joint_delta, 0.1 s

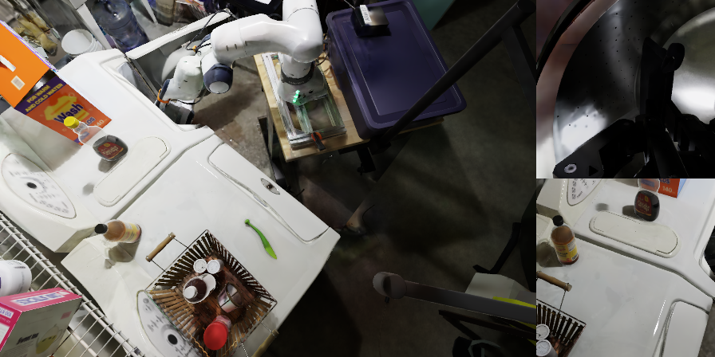R joints -8 99 0 -57 107 149 -53, 663 -32 -394, 55 42 -72, 60 40 69, 8. Camera 289 637 930, -7 -26 -96, -96 26 0

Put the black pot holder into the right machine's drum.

R512516484502501502497492
